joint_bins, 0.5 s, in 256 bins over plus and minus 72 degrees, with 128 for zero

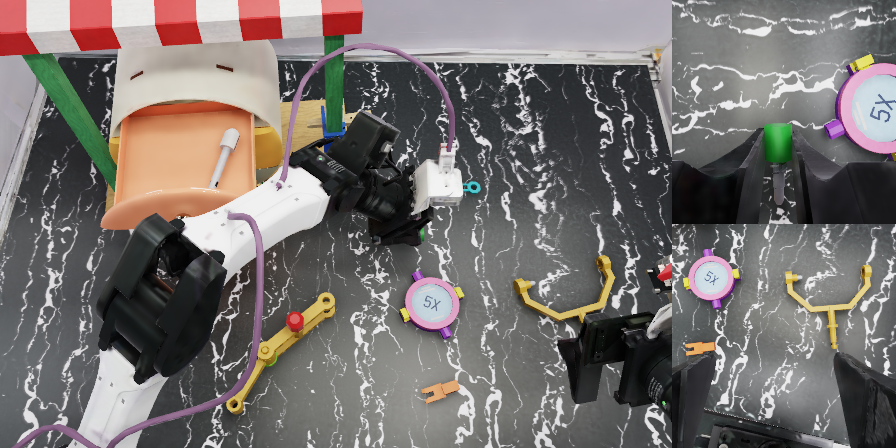R joints -1 31 52 -57 -11 -6, 175 -278 236, 80 17 -57, 21 -98 0, 89. L joints -37 133 104 -26 40 38, 377 -101 59, -2 -79 -61, -100 -1 5, 19. Camera -7 10 853, 44 1 -90, 3 -100 0

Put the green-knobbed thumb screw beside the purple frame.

128 128 128 128 128 128 255 127 136 130 133 130 131 0
